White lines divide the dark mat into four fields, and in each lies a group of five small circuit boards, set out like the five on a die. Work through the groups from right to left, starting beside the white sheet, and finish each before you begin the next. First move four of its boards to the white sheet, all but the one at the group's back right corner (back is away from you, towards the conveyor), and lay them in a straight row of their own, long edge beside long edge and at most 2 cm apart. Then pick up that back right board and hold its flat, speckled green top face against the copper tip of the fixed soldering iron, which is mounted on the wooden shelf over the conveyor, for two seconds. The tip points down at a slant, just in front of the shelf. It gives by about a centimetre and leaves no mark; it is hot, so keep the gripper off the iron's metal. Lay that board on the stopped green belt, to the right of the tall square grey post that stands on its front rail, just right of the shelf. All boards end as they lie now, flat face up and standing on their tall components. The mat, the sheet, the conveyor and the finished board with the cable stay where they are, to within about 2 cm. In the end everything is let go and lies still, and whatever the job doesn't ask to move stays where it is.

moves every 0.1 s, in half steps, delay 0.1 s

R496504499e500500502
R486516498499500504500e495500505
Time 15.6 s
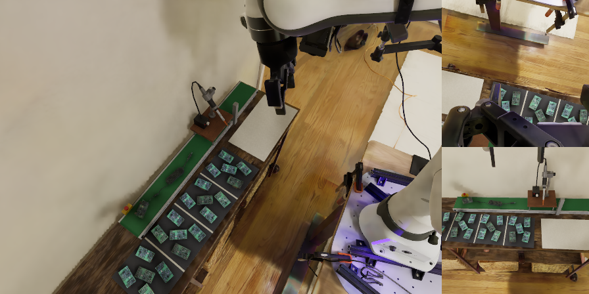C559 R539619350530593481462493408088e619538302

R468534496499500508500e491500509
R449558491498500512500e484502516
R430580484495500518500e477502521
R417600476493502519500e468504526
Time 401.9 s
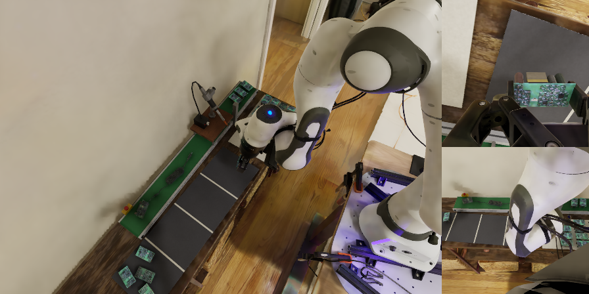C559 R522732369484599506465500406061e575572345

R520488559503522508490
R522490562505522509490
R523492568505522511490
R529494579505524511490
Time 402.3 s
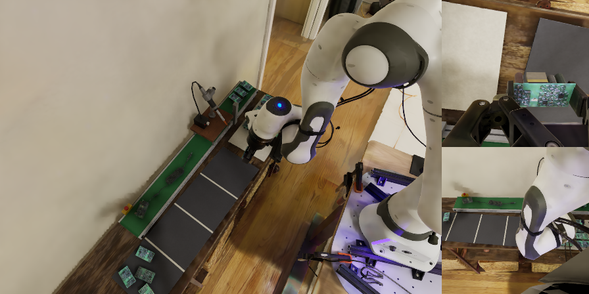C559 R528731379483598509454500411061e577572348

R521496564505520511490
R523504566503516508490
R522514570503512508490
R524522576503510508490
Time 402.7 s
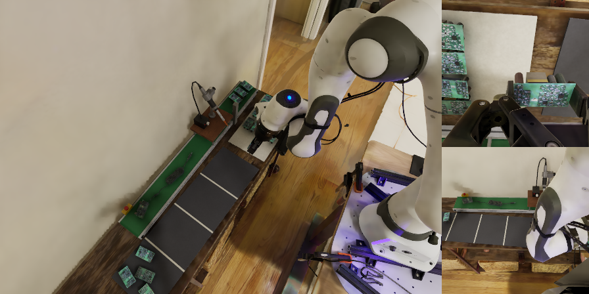C559 R535730388482598512446500416061e581572351

R508522560503506508490
R493540550503500508490
R481552538503496507490
R473558531503494507490
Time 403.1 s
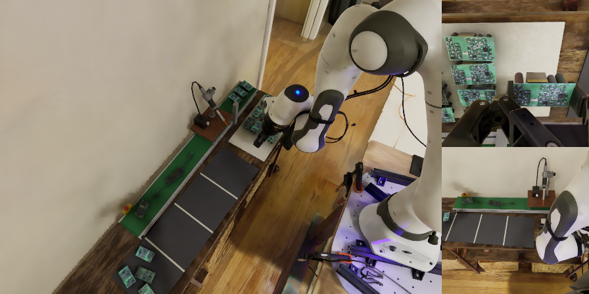C559 R542732395482597513441500420061e584574355

R472560528503492507490
R474556527505494505490
R476546527505494505490
R476540527505494505490
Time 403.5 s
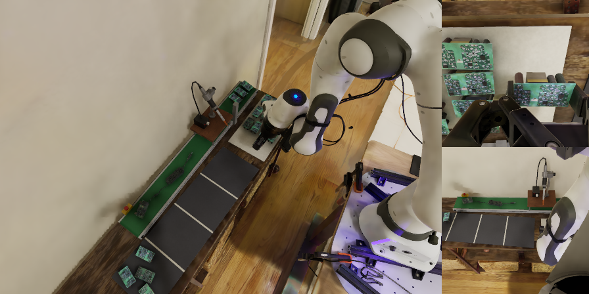C559 R541739395481597512441498419061e582580358

R474534525505494505490
R474528525507494505490
R475526523508494503490
R477526523508494503490
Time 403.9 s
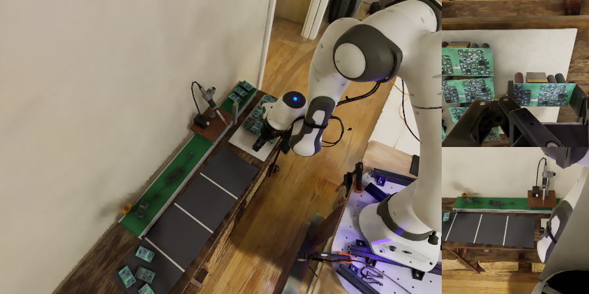C559 R541741396480597512441498419061e581582359

R477526519506494503490
R479526517506494503490
R479524519506496503490
R479520519508496503490
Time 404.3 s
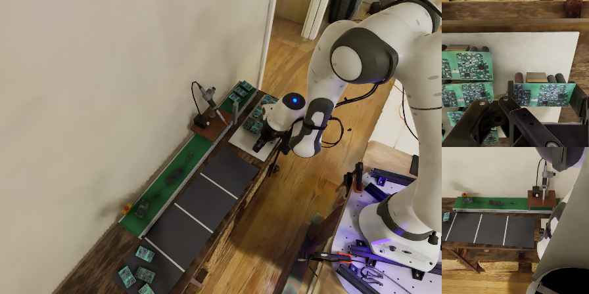C559 R542743395481597512441498419061e580584359

R477518521508496503490
R477516521508494503490
R477514521506494503490
R477514521505494505490
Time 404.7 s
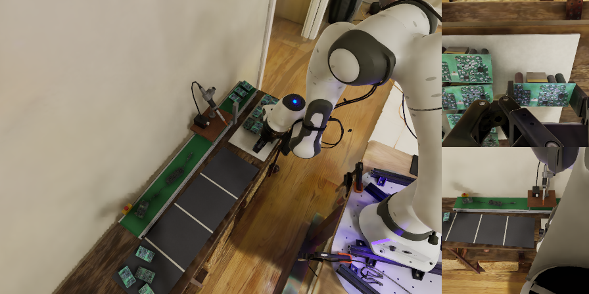C559 R542743395480597512441499419061e579585359

R481514520506496503490
R486514512
R493510505
R496504499
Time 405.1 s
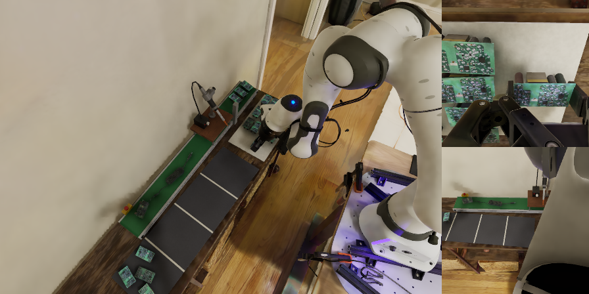C559 R539745398479597514443500418061e578587359

hold
R504492501
R504492501
R504492501
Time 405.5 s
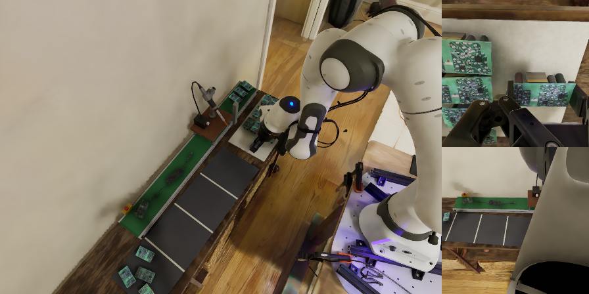C559 R539746398479597515444500417061e577588359

R502492498
R502492498
R502492498
R502492498
R502494498
R503494496
R505496495
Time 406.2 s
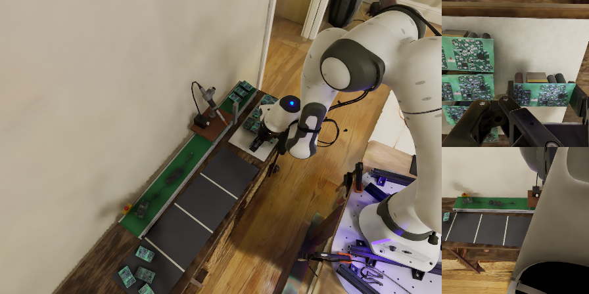C559 R538746398479596515443500418061e577588359

R505498493
R503500492
R503500492
R501500494
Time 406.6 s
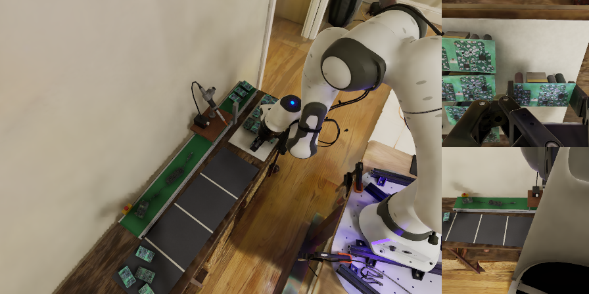C559 R539745398479597515443500418061e577588359

hold
hold
hold
hold
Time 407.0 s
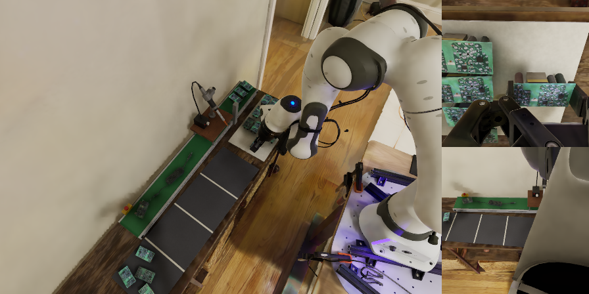C559 R539745398479597515443500418061e577587359

hold
R500500500500500500515
R500500500500500500515
R500500500500500500515
R500500500500500500509
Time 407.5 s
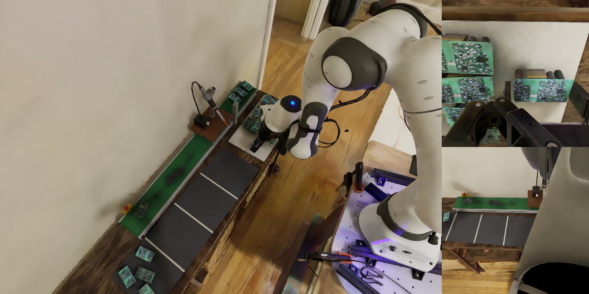C559 R539745398479597515443500418072e577587359

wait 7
R503482496
R505464493
R491440480
R476422468500498500500
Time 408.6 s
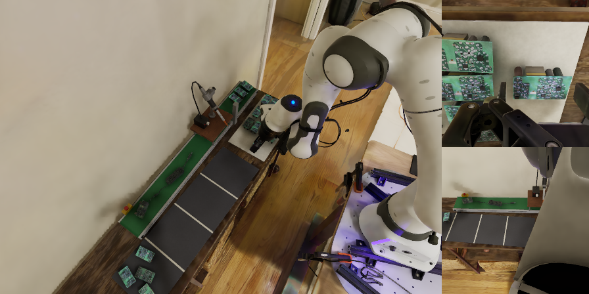C559 R539743397479597515443500418076e578585358

R457430449498492498500
R444446438497490495500
R437464429497486493500
R453482447499490494500
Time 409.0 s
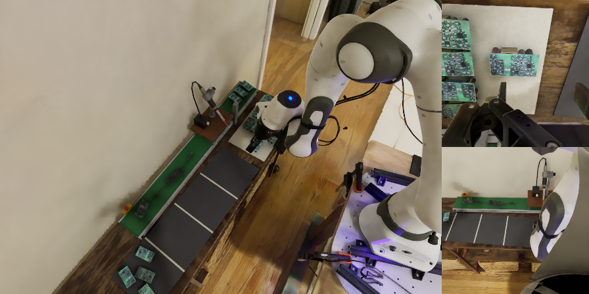C559 R533734391479597512446499416076e579577354

R453494447499488494500
R449500446499486494500
R438500439499482494500
R448500454501486496500
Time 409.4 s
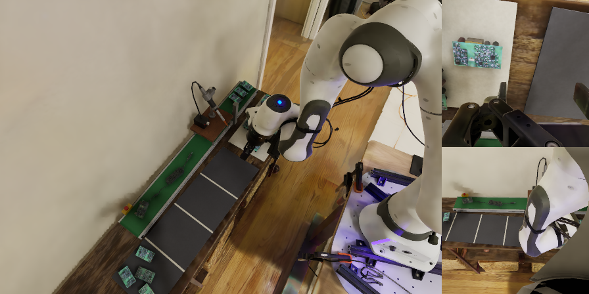C559 R526733381481598509453499412076e577574349

R441498457503484496512
R437498457503482496512
R428500449503480496511
R439500463504484499500
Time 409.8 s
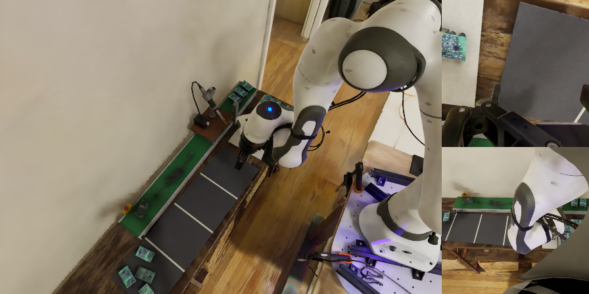C559 R519732372483598506460499408088e574574346

R435502462504482499500
R433502458504480499500
R424502449504478499500
R437504463504482501500
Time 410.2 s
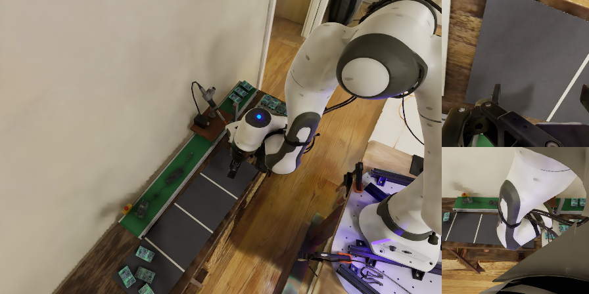C559 R511732363483599505468499405088e571574342

R433504460506482501500
R431506458506480501500
R422508449506476501500
R435510460504482501500
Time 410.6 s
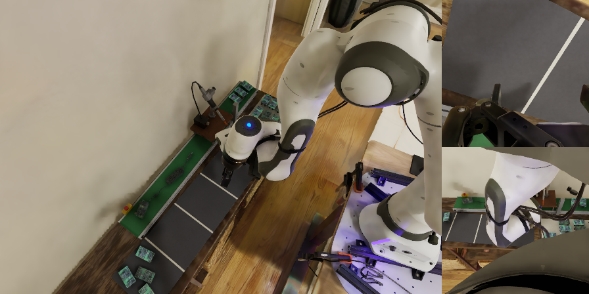C559 R504731355483599504477500403088e568574338

R431512458504480501500
R428514453504480503500
R419516446504476503500
R431520458504482503500
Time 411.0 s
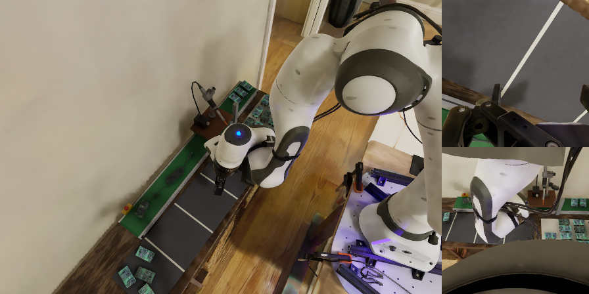C559 R496730347483599504486501401088e566574335

R428524453504480503500
R422526451504480503500
R415526442503476505500
R428524455501482504500
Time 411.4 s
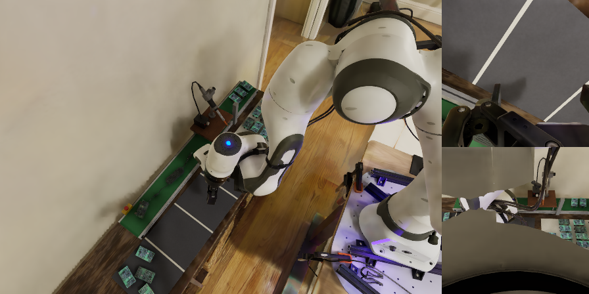C559 R488729337483598503497502400088e562575331

R426524451501482504500
R422524449503480505500
R414524439503476505500
R426526451504482503500
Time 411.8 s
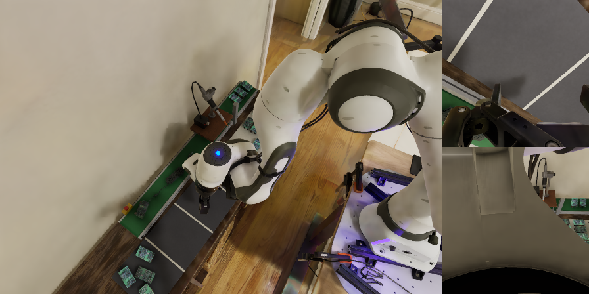C559 R481729330481598502505503400088e560577329

R425526447502480502500
R421526444501480504500
R414526437501478504500
R426526451501482504500
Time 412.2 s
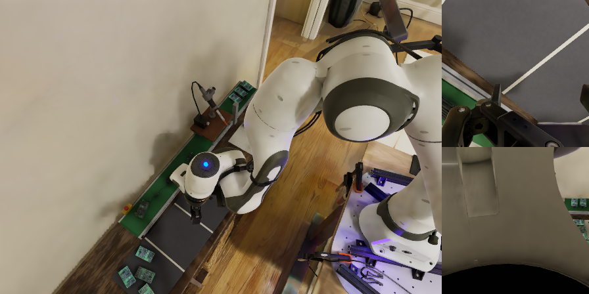C559 R472729321481598501516504401088e557580326

R425528447503482505500
R421528444503480507500
R414526435503478507500
R427526447501482506500
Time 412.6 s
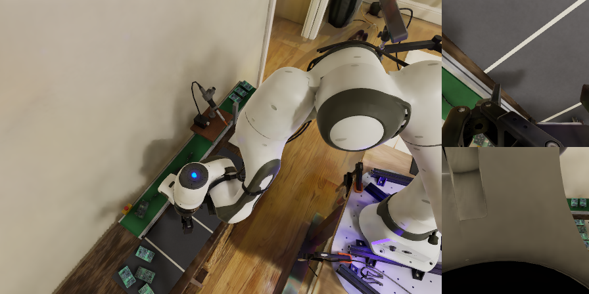C559 R466729314480598500524505403088e555583324

R423526445501482506500
R419528442501480506500
R413528433501478506500
R427528445501482506500
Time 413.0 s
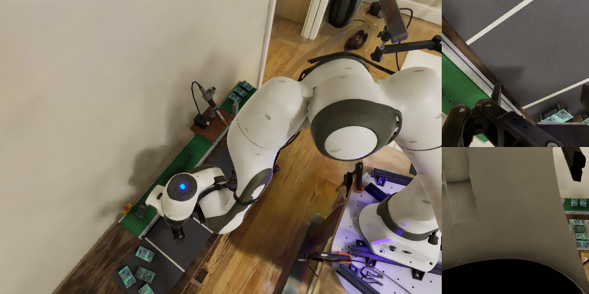C559 R458728305478598498533506406088e552587322

R423530443501482508500
R422530440501480508500
R415528431499478508500
R427528445499484508500
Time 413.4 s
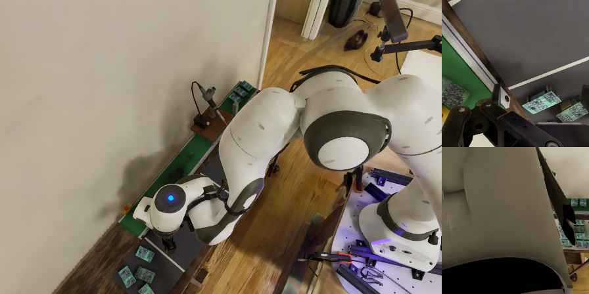C559 R450728297476597496542507409088e549592320

R425530443499484510500
R422530438499482510500
R417530430498478512500
R429530444499484510500
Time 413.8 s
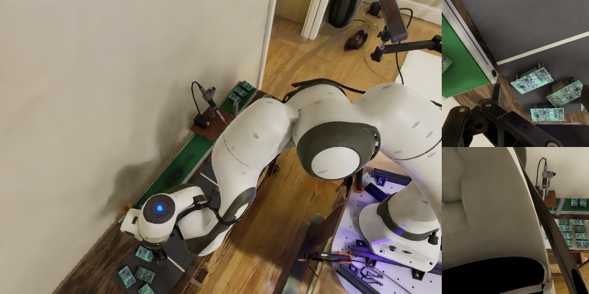C559 R442728288474596493550508414088e547597318

R426534441497484510500
R426536441497484510500
R422534438497484510500
R431536448497488510500
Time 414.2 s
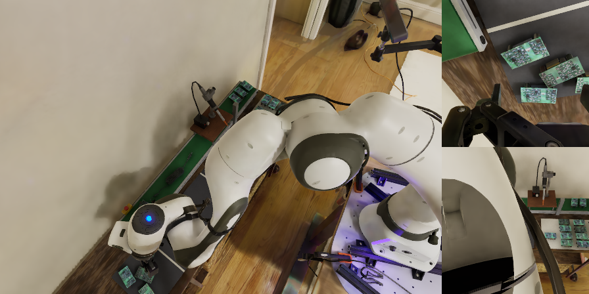C559 R434728279471595489558508419088e544604315

R438540453497494508500
R447542460497496506500
R452542465
R456540468
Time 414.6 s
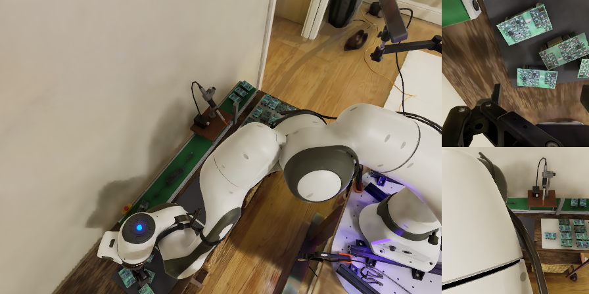C559 R427729273469594487561509422088e543611312

R462538472497500504500
R471534480
R476538482
R478540485
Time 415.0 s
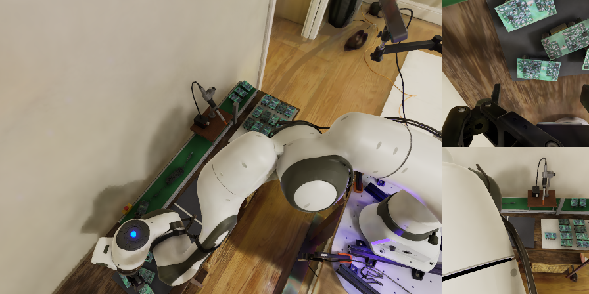C559 R424730270468594487562510422088e542616310

R480542485
R478544483
R480544483
R484540486
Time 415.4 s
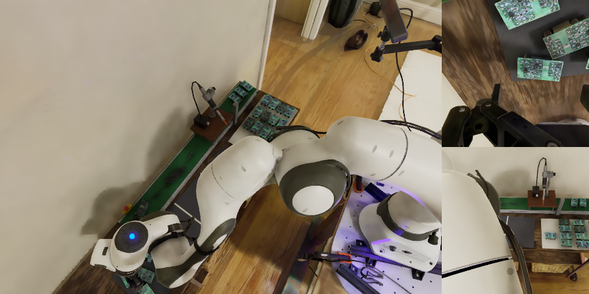C559 R423732269468594487562510422088e542618308

R486534488
R490530488
R489528490
R491528491
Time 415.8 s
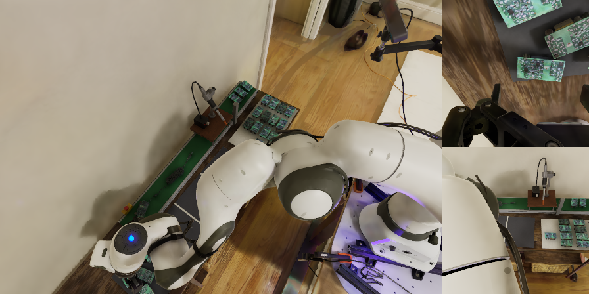C559 R422734269468594487562510422088e542622307

R489524492
R486516498
R485504504
R487494506
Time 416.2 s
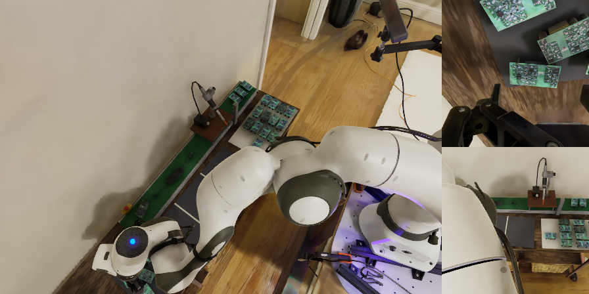C559 R422738267469594485562509422088e542625306

R491488507
R497490504
R502494500
R504496499
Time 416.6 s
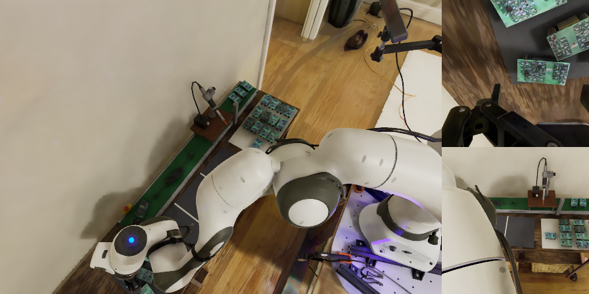C559 R420737268467593486561510422088e542626305

R506496499
R506496499
R506496499
R506496499
R506496499
R506498501
R506498501
R506500501
R504500503
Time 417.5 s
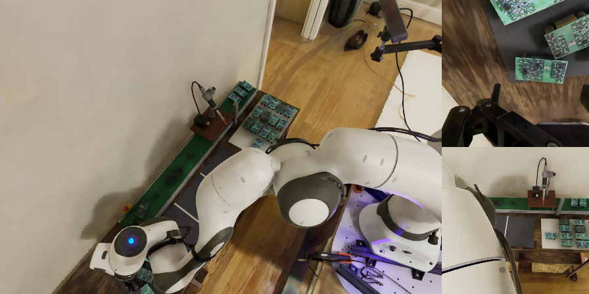C559 R420737267467593486562510422088e542625305

R501502504
R501502506
R499502506
R499500504
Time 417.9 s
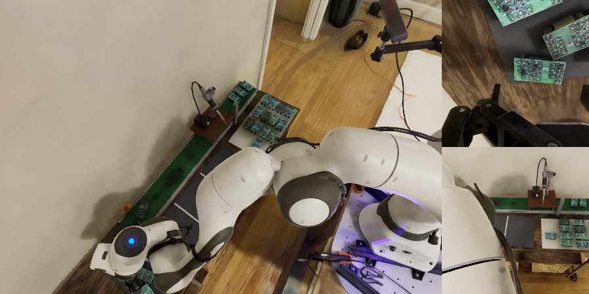C559 R421737267468594486562510422088e542625305

hold
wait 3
R492514499500498500500
R486528498500496500500
R484530498
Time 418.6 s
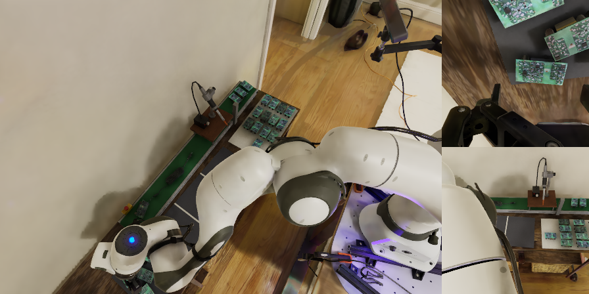C559 R421737268468593486562510422088e542625306

R484540500
R482544497
R482544495
R483534494
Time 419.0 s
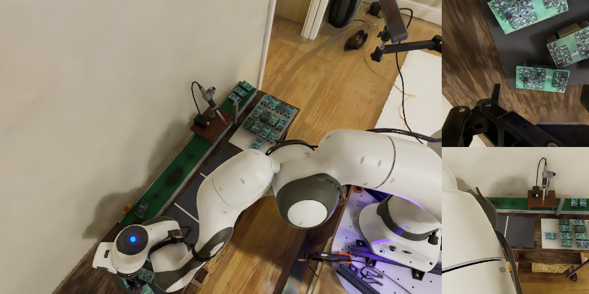C559 R421740268468594485563509423088e542628305

R485532494
R486530496
R486530498
R492528499
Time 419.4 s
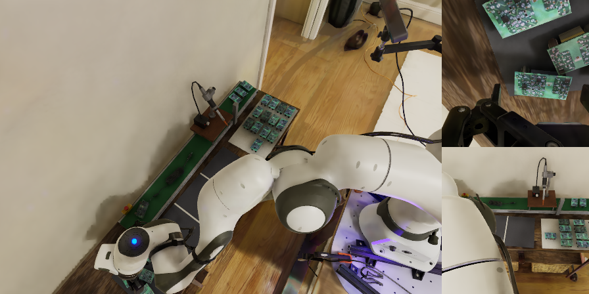C559 R421743268468594485563509423088e542631304

R496526499
R496522497
R492516499e503524480
R492514499e503522480
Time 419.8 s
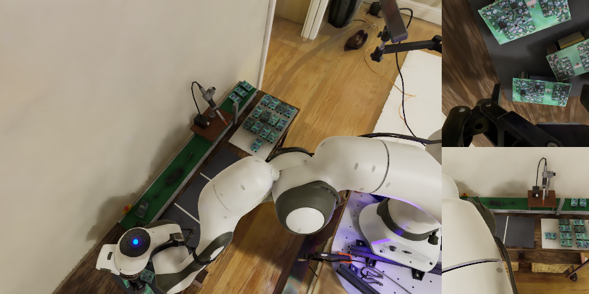C559 R421745268468594485563509423088e542633303

R490512499
R488508498
R486504498
R486502500
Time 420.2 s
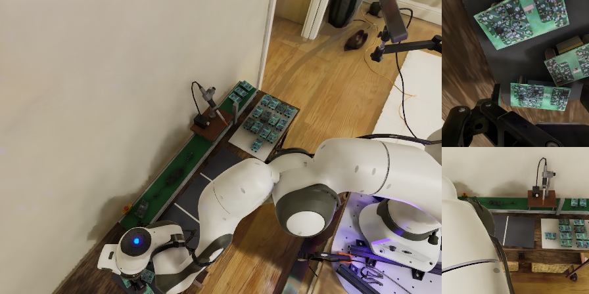C559 R422746268469594485563508423088e542633303

R488504502
R490506503
R493506505
R497504504
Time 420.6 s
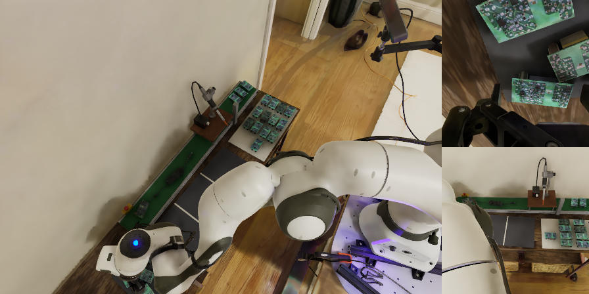C559 R420746267468593485563510423088e543635301

hold
hold
R502496498
R502496498
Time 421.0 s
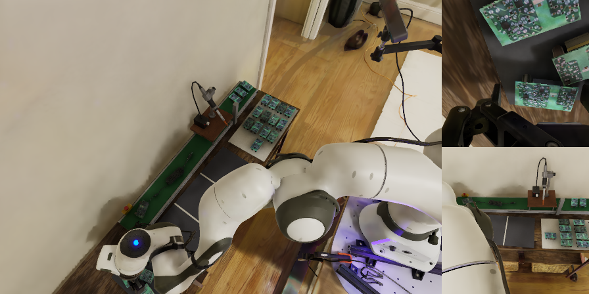C559 R420747268467593485563510423088e543636301

R502496498
R502496498
R502496498
R502496498
R502496498
R502496498
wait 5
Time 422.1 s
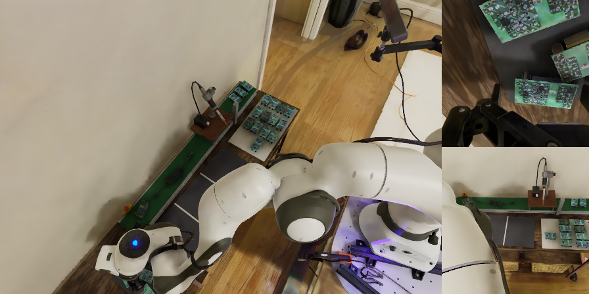C559 R420746268467593485563510423088e543636301

hold
R504502501
R504502501500500500460
R504502501500500500460
R502500500500500500460
R502500502500500500460
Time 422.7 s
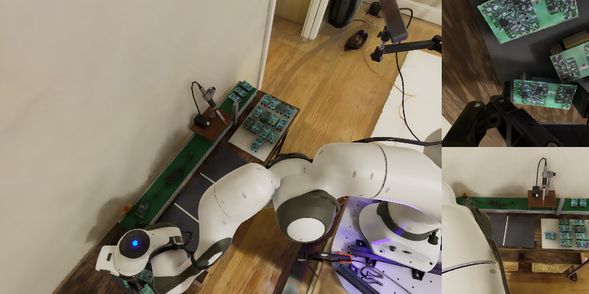C559 R420747267468593485563510423065e543636301

R502500502500500500460
R500498502500500500460
R500498502500500500460
hold
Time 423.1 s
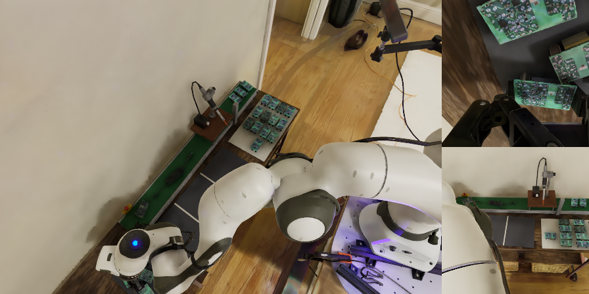C559 R420747267468594485563510423061e543635301

hold
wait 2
R504478501
R510456501
R513430508
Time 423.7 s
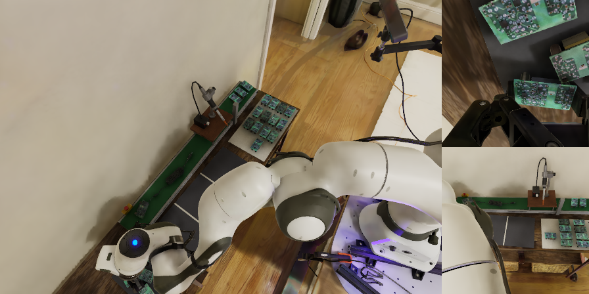C559 R420746268468594485564509423061e543634302

R516414518
R533426541502506498490
R550444562505510497490
R561466569507510495490
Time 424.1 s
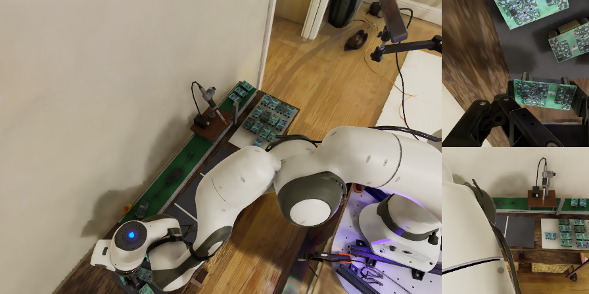C559 R421735270468594485563509423061e542622306

R568484576509516493490
R570492577509520491490
R568492574509522491490
R546490549507516495490
